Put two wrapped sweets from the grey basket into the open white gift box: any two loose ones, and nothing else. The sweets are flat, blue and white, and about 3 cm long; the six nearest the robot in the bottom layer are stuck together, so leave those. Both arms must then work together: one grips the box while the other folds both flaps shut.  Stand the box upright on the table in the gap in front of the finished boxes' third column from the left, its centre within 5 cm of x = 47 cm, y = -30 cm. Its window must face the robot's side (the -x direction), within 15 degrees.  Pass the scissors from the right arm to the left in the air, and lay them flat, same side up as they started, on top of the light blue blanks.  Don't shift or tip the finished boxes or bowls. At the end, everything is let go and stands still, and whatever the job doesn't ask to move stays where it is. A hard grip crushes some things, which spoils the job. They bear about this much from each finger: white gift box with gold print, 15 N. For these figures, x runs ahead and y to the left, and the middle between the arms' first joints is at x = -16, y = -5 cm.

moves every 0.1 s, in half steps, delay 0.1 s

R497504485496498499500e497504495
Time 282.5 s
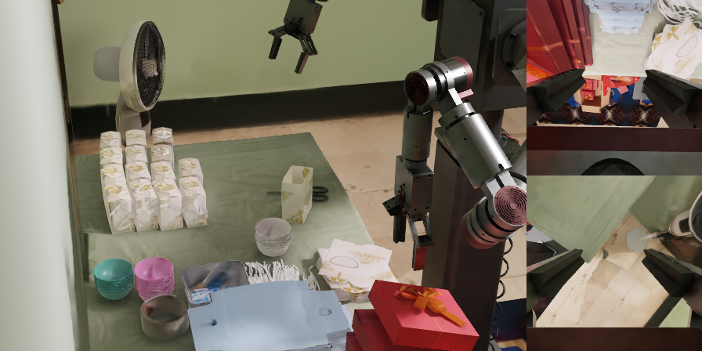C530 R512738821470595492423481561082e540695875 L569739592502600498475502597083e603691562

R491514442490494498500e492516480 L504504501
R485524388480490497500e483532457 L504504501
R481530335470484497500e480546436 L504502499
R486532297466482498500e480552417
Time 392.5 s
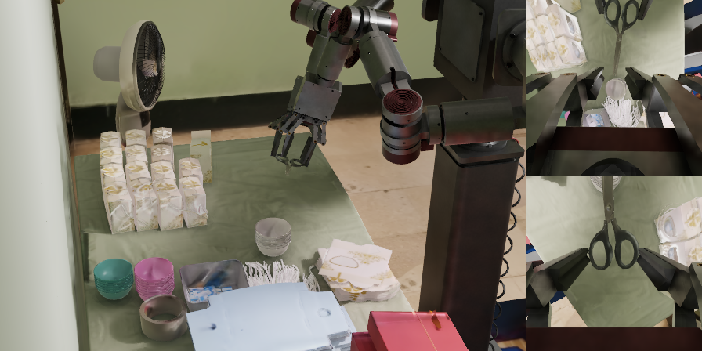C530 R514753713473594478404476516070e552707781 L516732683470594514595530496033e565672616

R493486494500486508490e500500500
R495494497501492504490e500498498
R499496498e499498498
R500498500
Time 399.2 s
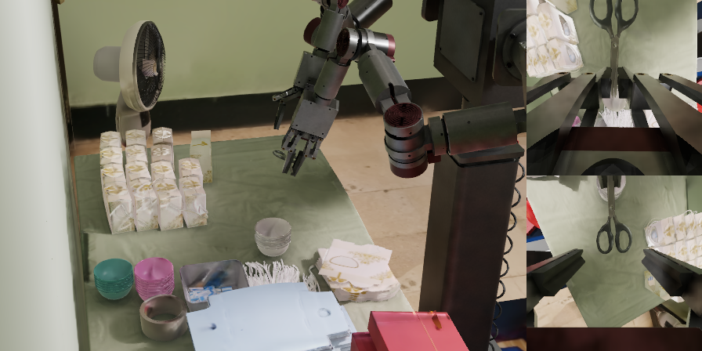C530 R516739717470592475405471507081e550705781 L514744688469593517595532497008e566679617

hold
L496502491502494499492e502506492
L490506465510480494492e509522471
L482512428519460490492e520542441
L476522383526440486492e535558414
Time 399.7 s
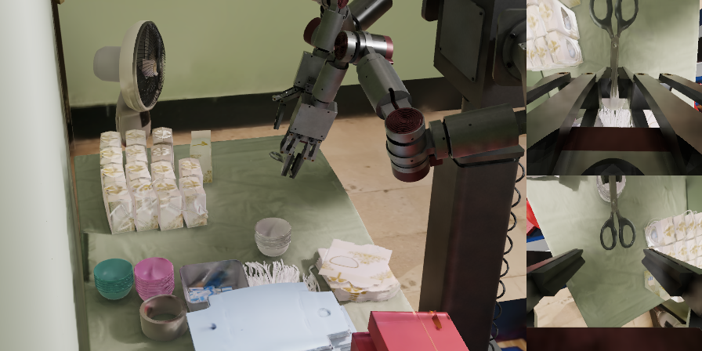C530 R516739717470592475405471507081e550705781 L513744683469593519595530509008e568682613

L474530340529426482492e551568395
L478538296529416482492e572570385
L491540260526408486492e590566379
L511538235519404488492e603554385
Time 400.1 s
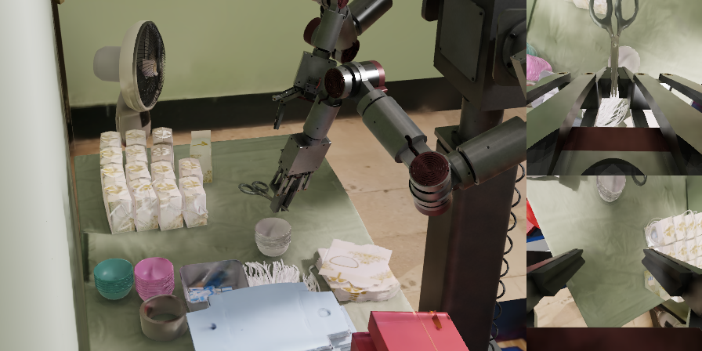C530 R516739717470592475405471507081e550705781 L507749649468592522577512563008e579695593

L531528228512406491492e607538396
L548516242508414494492e603522409
L555506275505428497492e594510425
L551498327500446498492e572502447
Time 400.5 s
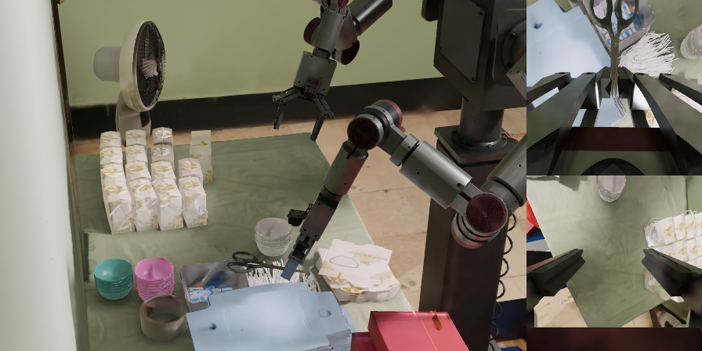C530 R516739717470592475405471507081e550705781 L514753596463592508522500597008e598702573

L535496395498470500492e544498469
L516498459500490500492e519500488
L504502491
hold
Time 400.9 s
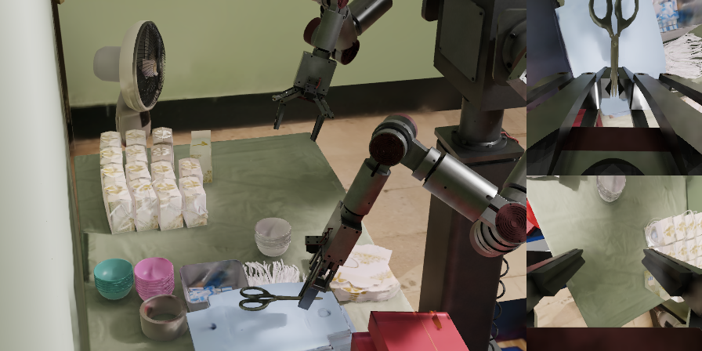C530 R516739717470592475405471507081e550705781 L519753578462592501503500600008e607702567

hold
hold
L500504500
L498508500499500496492
L498516500500500492492
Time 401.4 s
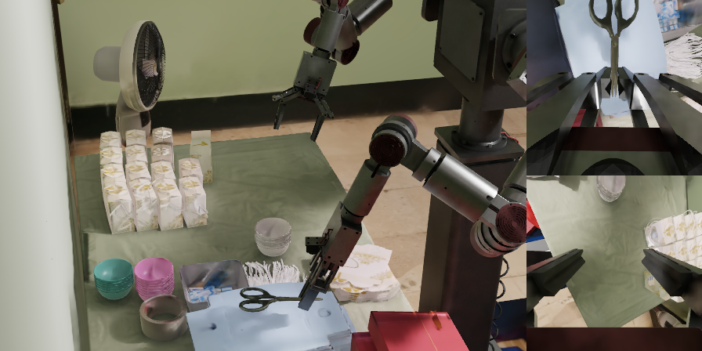C530 R516739717470592475405471507081e550705781 L519753577462593501503500600008e607702567

L493520503502500492492
L493520503501500494492
L495518503
L498512501
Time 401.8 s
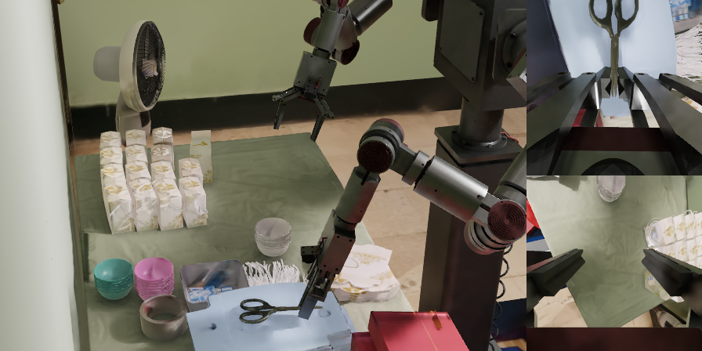C530 R516739717470592475405471507081e550705781 L519758577468595501502499600008e604702568

L500508500
L500502500500500498522
L500500500500500498522
L500500500500500500518
